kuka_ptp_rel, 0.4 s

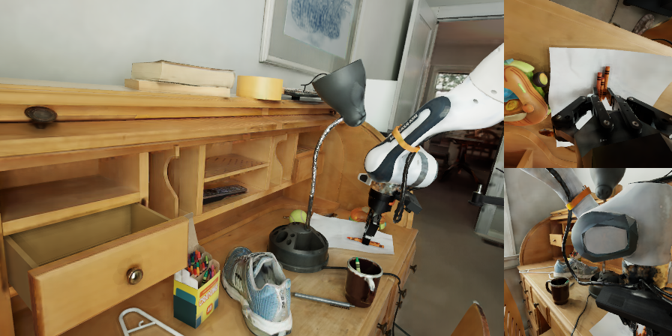R joints -49 45 5 -99 5 147 -62, 493 -467 15, 12 2 -99, -21 98 -1, 19. Camera 358 469 436, 51 -82 -25, -83 -55 9

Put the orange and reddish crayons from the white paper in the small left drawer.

PTP_REL {A1 -6.46, A2 -6.20, A3 4.96, A4 -6.30, A5 3.72, A6 1.44, A7 -5.50}
GRIP(0.1)
